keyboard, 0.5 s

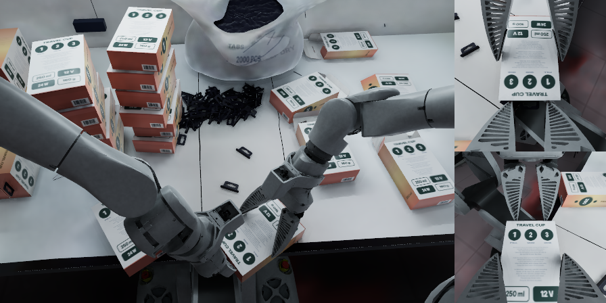R 72 745 331, -44 84 -32, -59 0 81, 117. L -12 752 270, 23 96 18, 59 0 -81, 60. Camera 804, 0 79 61, 100 0 0

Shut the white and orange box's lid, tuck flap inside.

R> x3 L> a35 r26 s25 x1
